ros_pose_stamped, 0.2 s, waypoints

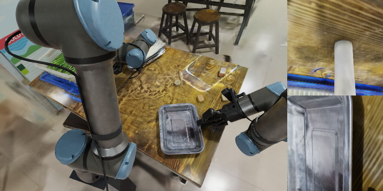R 280 -32 40, -23 75 -61, 18 -59 -79, 30. L 480 475 92, -15 73 -67, -98 -20 0, 44. Camera -114 4 743, 55 29 -78, 30 -94 -14
right_pose: {position: {x: 0.2799, y: -0.0322, z: 0.0398}, orientation: {x: -0.888, y: -0.134, z: 0.066, w: 0.435}}
right_gripper: {position: 0.0301}
left_pose: {position: {x: 0.4799, y: 0.4745, z: 0.0922}, orientation: {x: -0.708, y: 0.577, z: 0.314, w: 0.259}}
left_gripper: {position: 0.0437}

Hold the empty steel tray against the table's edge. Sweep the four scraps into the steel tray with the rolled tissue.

right_pose: {position: {x: 0.2767, y: -0.0241, z: 0.0352}, orientation: {x: -0.888, y: -0.134, z: 0.067, w: 0.435}}
right_gripper: {position: 0.0217}
left_pose: {position: {x: 0.4778, y: 0.4854, z: 0.0827}, orientation: {x: -0.708, y: 0.577, z: 0.315, w: 0.258}}
left_gripper: {position: 0.0370}
